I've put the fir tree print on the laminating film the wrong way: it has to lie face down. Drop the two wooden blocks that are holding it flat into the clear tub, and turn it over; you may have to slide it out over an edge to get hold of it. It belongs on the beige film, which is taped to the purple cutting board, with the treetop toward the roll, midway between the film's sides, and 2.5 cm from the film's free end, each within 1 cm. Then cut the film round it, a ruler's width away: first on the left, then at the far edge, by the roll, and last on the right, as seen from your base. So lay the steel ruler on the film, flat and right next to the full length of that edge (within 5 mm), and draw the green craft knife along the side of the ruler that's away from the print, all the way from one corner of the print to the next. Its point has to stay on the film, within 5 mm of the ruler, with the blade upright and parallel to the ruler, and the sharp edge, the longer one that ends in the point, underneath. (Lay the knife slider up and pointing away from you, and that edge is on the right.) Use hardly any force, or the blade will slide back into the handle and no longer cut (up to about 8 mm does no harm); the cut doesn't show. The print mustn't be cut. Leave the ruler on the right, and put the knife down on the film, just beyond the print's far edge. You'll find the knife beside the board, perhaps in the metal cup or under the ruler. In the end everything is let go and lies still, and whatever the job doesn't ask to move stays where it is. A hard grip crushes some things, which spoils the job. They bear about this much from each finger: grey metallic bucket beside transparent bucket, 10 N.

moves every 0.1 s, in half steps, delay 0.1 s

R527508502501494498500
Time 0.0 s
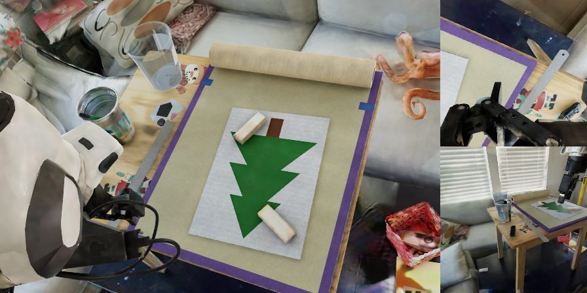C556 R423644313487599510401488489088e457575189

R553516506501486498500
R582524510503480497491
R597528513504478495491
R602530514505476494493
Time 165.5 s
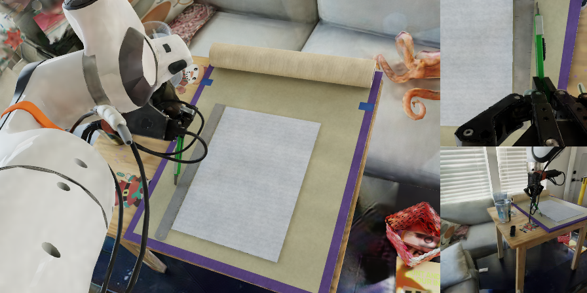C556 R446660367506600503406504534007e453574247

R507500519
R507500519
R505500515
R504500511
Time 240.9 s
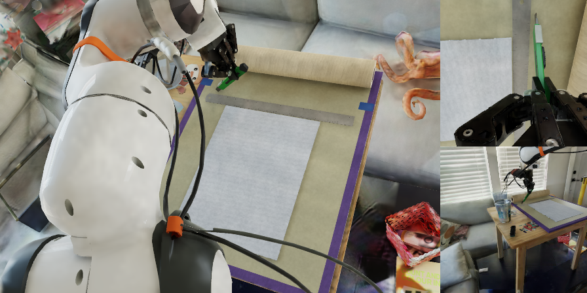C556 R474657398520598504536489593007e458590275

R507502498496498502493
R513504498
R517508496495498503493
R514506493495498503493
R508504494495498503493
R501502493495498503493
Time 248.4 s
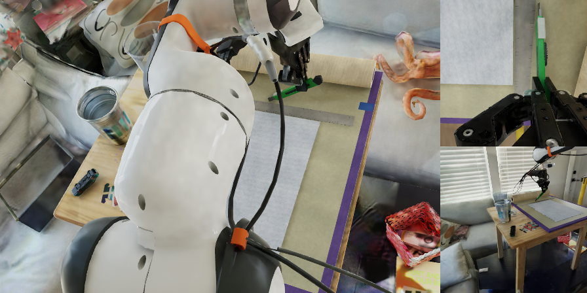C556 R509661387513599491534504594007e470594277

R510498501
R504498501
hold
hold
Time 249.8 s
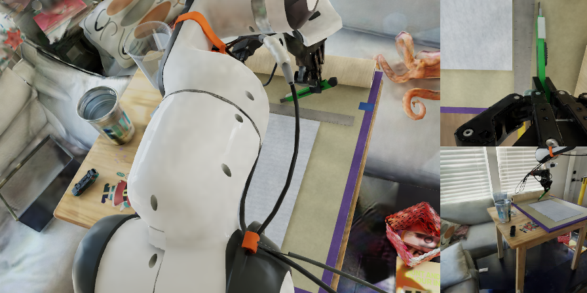C556 R516661385512599490535505594007e472595277

R520500496
R520500496
R521500494499500502493
R521500494
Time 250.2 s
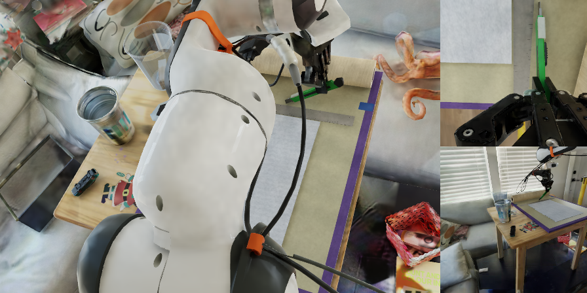C556 R518661385512599490535505594007e473595277

R514500496
R508498499
hold
hold
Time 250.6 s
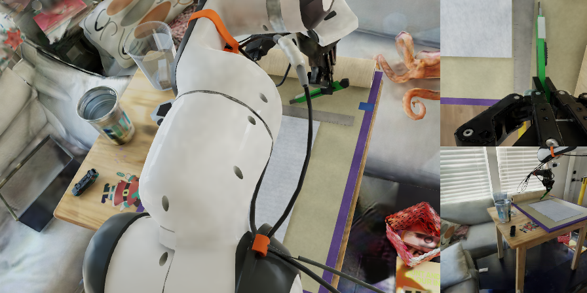C556 R520662384511599489535506594007e474596277

hold
R506498500
R513498498
R517498496
R521500494
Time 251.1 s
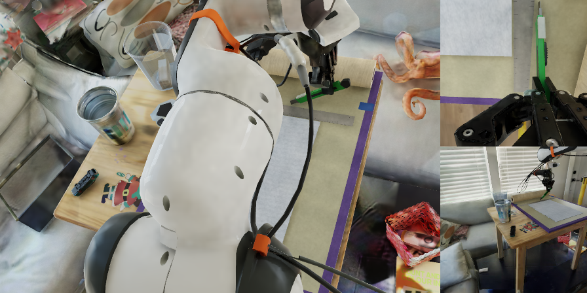C556 R521662384511599489535506594007e474596277

R521500494
R520500496499500502493
R518500494
R517500496
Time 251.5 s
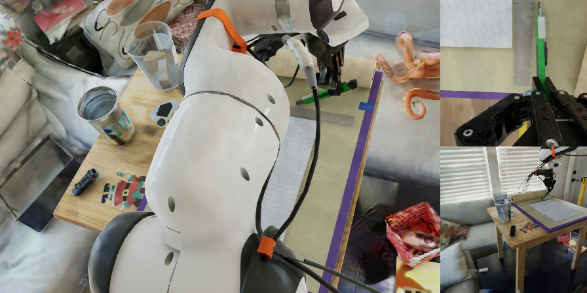C556 R524662382511599489535507594007e475596277

R520500496
R520500496
R520500496
R518500494
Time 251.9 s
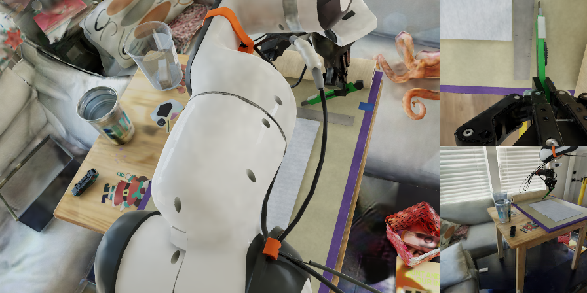C556 R527662382511599488535507594007e476597277

R519500493499500502493
R519500493
R514500496
R508500499
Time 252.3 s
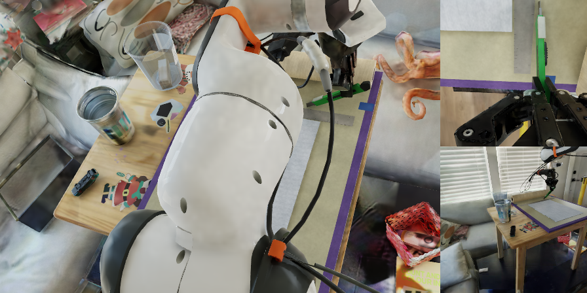C556 R530662380510599488535508594007e477597278

R504500501
hold
hold
R507500498
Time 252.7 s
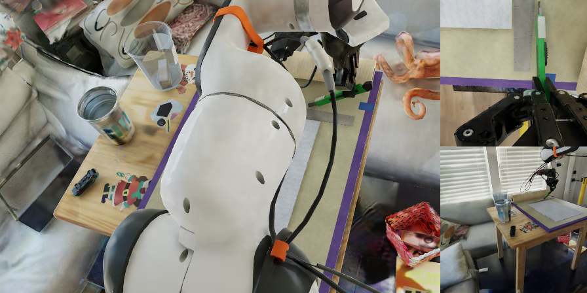C556 R530662380510599488534508594007e478598278

R513500498
R517500496
R521500494
R521500494
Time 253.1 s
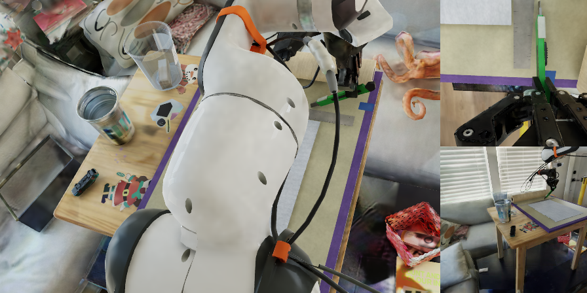C556 R532662380510599488535508593007e478598278

R519502493500500503493
R518502494
R518502494
R518500494
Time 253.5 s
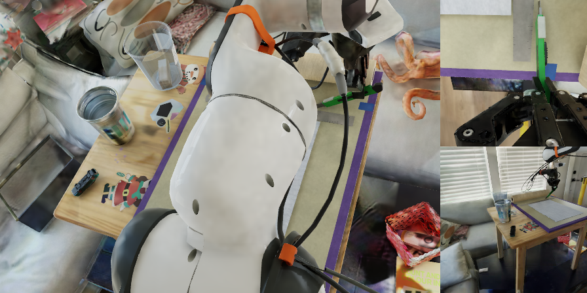C556 R535662379509599488535508593007e480598278

R518500494
R518500494
R519500493
R519500493
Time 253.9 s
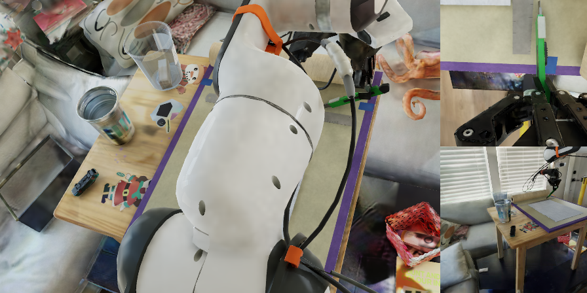C556 R537662378509599488534509593007e481599278

R519500493
R512500495
R510496495
R508490497
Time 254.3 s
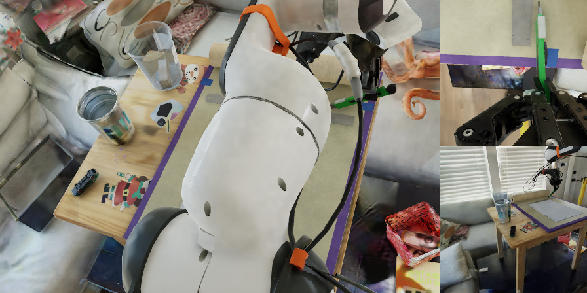C556 R540662377509599488534509593007e482599278

R508486497
R507486498
R504482498
R503480500
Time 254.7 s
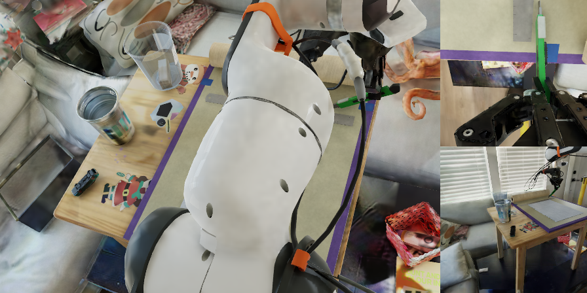C556 R541661376509599487535509593007e482600278

R503478500
R503476500
R503478500
R502484501
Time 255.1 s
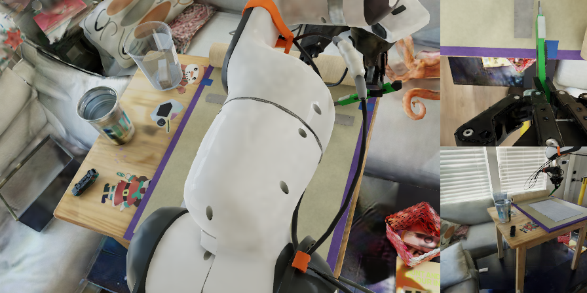C556 R542658376509599487534509593007e482600278

R502490501e505510507
R500494503
hold
hold
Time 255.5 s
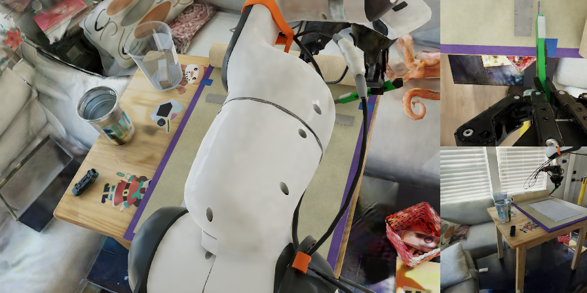C556 R542657376509599487534509593007e483601278

hold
hold
hold
hold
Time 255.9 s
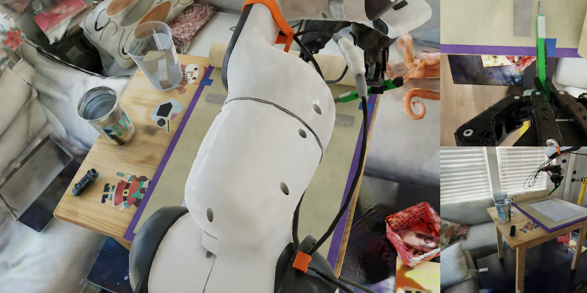C556 R542657377509599488534509593007e482601278

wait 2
R472496508500500497493
R446492514502500494493
R419488523504500490493
R402482524505502485493
R399480521506504484493
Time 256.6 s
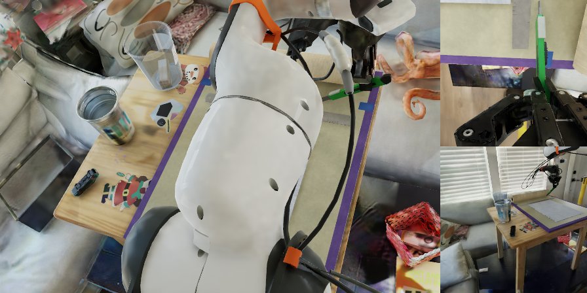C556 R533656381510599489533507594007e479599279

R405480515507504480493
R410482512507504480493
R413484509507502480493
R441488501504502483493
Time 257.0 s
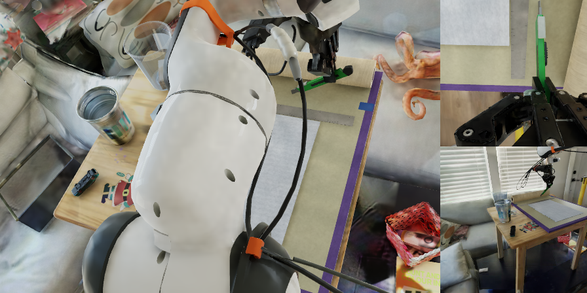C556 R520653385515598491534504594007e473596277

R441488504506502484493
R437488509507502482493
R424486514509502481493
R440490508507502482493
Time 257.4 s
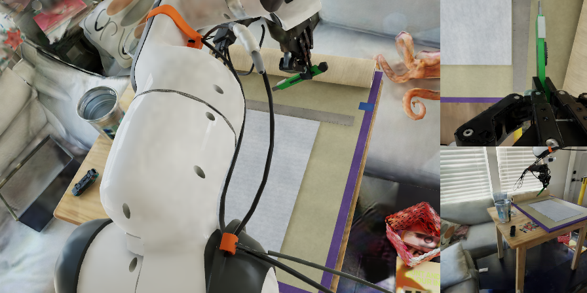C556 R510651387520598492534501594007e468593276

R436488510507502482493
R441488510507502482493
R443486511507502482493
R445488511509502484493
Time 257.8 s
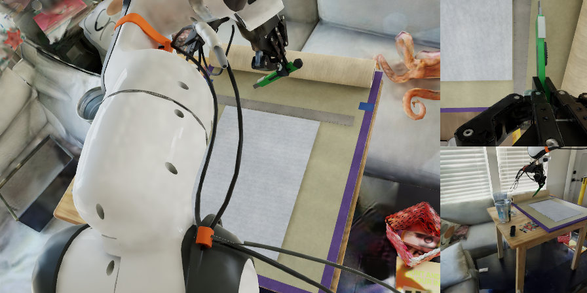C556 R499650390525596493535497594007e463592276

R462490504507502485493
R470490503508502488493
R477492502506500490493
R479492500506500490493
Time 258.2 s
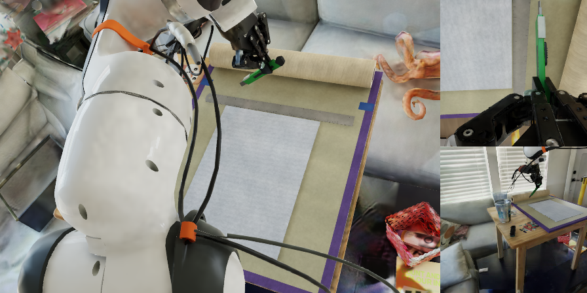C556 R492649392529596495535495594007e460592276

R479492500506500490493
R479492500506500490493
R480492501506500490493
R480492501506502490493
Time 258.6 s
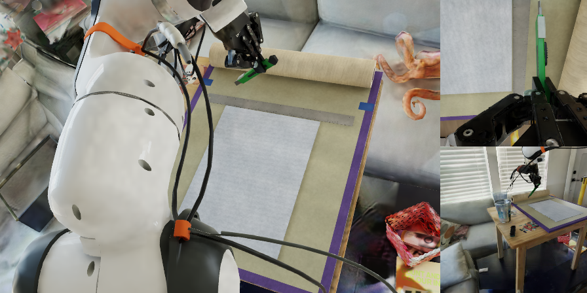C556 R489648393530595495535494594007e459592276

R483492501506502490493
R487492499505500491493
R493492499505500491493
R497494497505500491493
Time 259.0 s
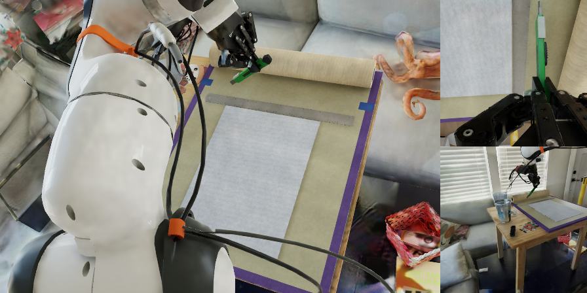C556 R487648393532595496534493594007e458592276

R500494497504502493493
R500494497504502493493
R498494496504500493493
R497494497505500494493
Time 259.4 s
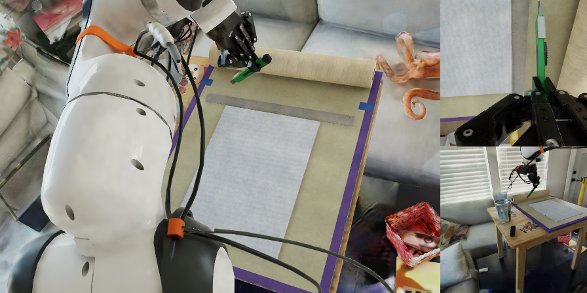C556 R487648393533594496535492593007e458591276

R497496497
R498500496
R501502496
hold
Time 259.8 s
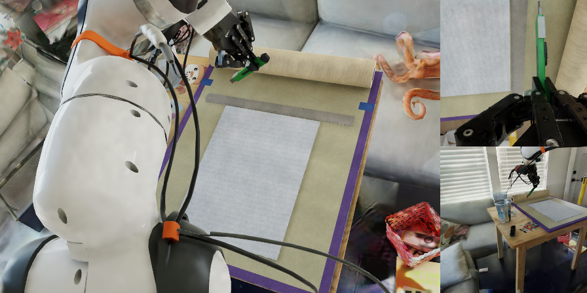C556 R486647393535594498535489593007e457590274

hold
hold
hold
hold
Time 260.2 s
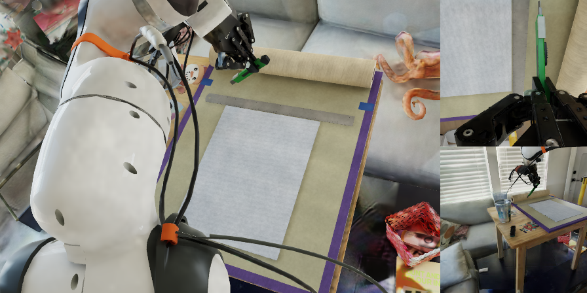C556 R486647392535594498535489593007e457590274

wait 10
R471514512500500497493e490510512
R417544529502500489493e472518520
R390560535505500485493e463522524
R407552531505500485493e466520521
R446536517502500491493
R488516505
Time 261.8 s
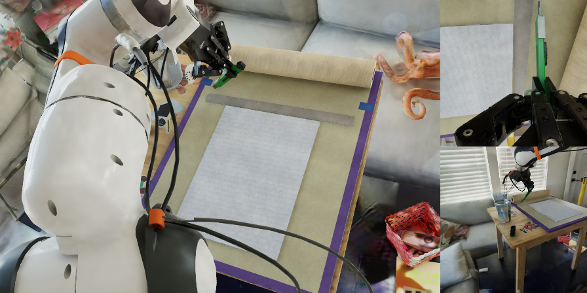C556 R473654397540592500533485593007e453592276

R510502501
R511498499
R507498498
hold
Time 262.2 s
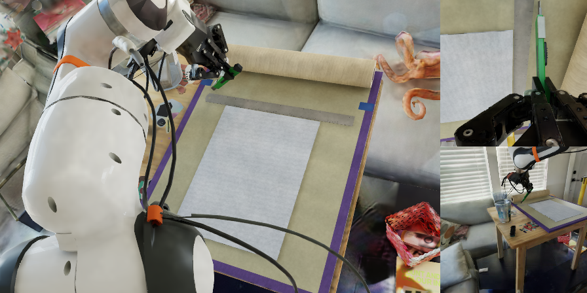C556 R473655397541591500534485593007e453592277

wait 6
R503502497
R510508498499500502493
R514512499497500503493
R517514499
R514512499
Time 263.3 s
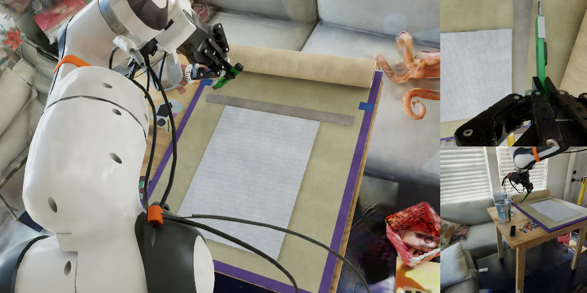C556 R473655397541591500534485593007e453592277

R508512499
R504510501
R503510500
R508512499496498505493
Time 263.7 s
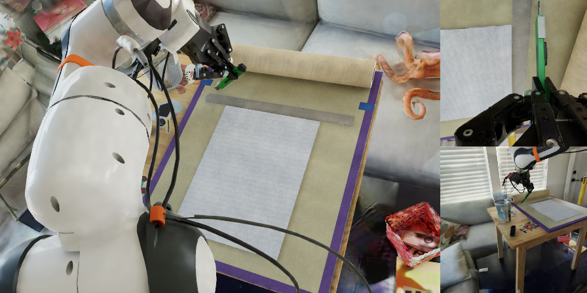C556 R474655397541591500535485593007e453592277

R514514499493498505493
R517514499493500505493
R510512501495500506493
R502510501496500505493
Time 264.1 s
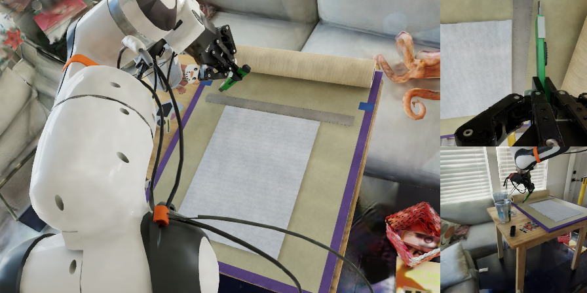C556 R477657396541591498534486593007e454593277

R496506502
R493504502
R499506502498500506493
R504508501495500506493
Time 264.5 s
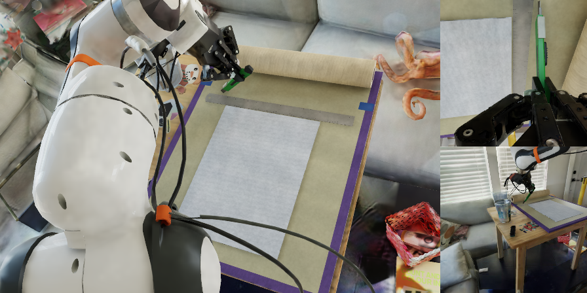C556 R478657396541591498534487593007e454593277

R511510499495500506493
R510508501495500506493
R506506502496500505493
R503504503
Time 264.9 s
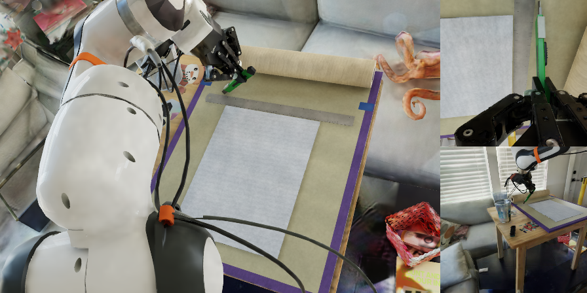C556 R479658396539592497534489593007e455593277

R500504503
R503508503
R510510501495502503493
R514512499493502505493
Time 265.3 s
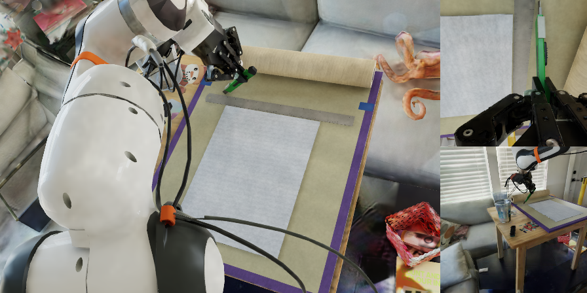C556 R479658396539592497533489594007e455593278

R514510499493502505493
R511510499495502503493
R507510498494502500493
R504510495
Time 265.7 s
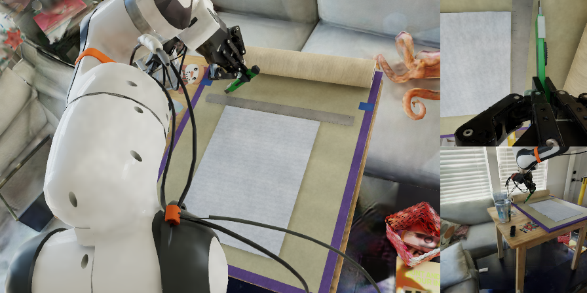C556 R481658396538593497533490594007e456594278

R501510496
R508510494494502500493
R514510493494502500493
R518508492494502500493
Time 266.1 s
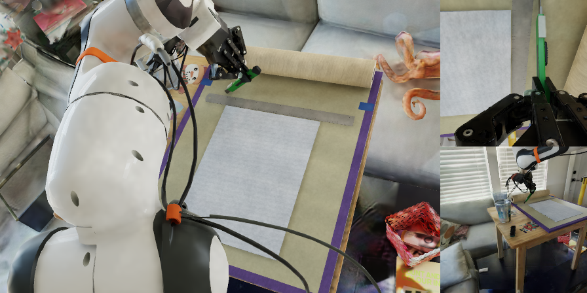C556 R481658396538593496534491594007e456594279

R518506492
R521504491496500502493
R521502491495500503493
R522500490
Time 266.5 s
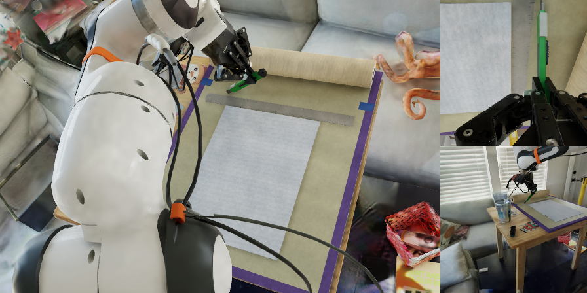C556 R484660395537593494534493594007e457595279

R521500491
R519500493
R518498492496500502493
R518498492
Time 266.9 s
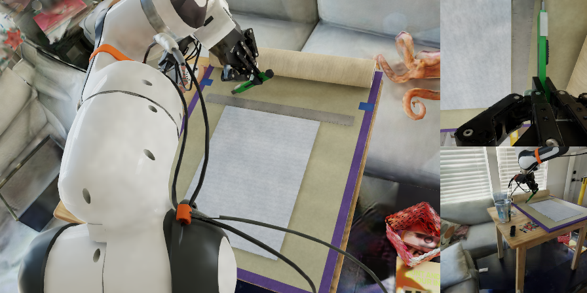C556 R487660395537593492534494594007e458595279

R519500490
R521500491496502502493
R518500492
R514500493
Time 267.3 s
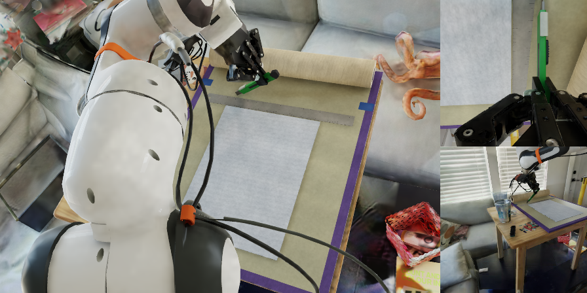C556 R490660394536593491534496594007e459595280

R507500495
R503498497
hold
R507498495
R514500493496500502493
R518500492
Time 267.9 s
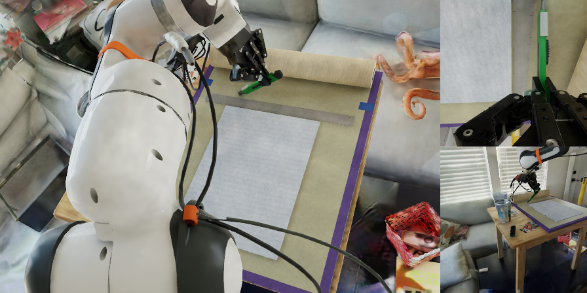C556 R491660393536593490535496594007e459595280

R521500491
R519500493
R519500493496500502493
R519500493
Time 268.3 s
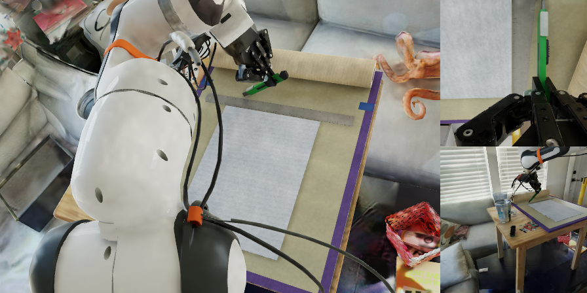C556 R494660392536593489534498594007e460596280

R519500493
R519500493
R519500493497500500493
R519500493
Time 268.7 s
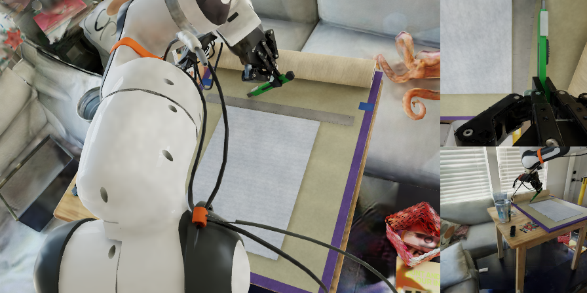C556 R497660392536593488534499594007e461596280

R519500493496500502493
R519500493
R519500493
R514500496
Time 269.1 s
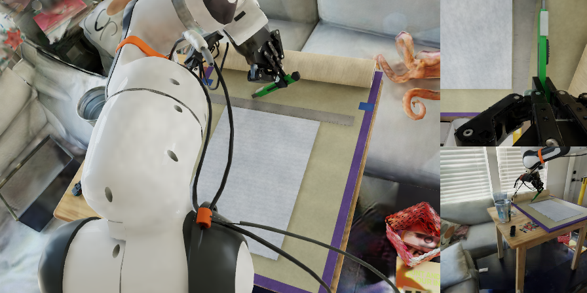C556 R500660391535593487534501594007e462596280

R508500497
R504500498
hold
R507500498
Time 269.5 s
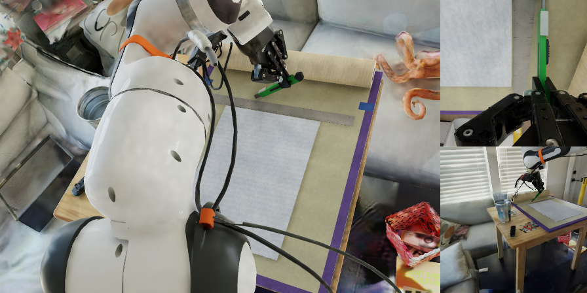C556 R501660390535593486534501594007e463596280

R512500495499502502493
R518500494
R522500493496500502493
R521500494
R519500493
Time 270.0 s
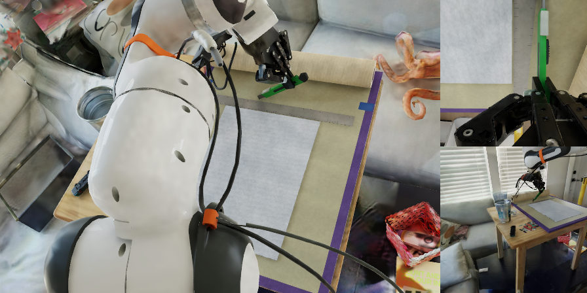C556 R503660390535593485534502594007e463597280

R518500494
R518500494499500502493
R519500493
R521500494497500503493
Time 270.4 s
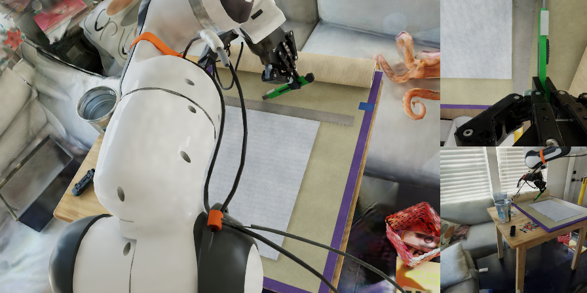C556 R506661389534593484534503594007e465597281

R521500494
R521500494
R520500496497502500493
R518498494
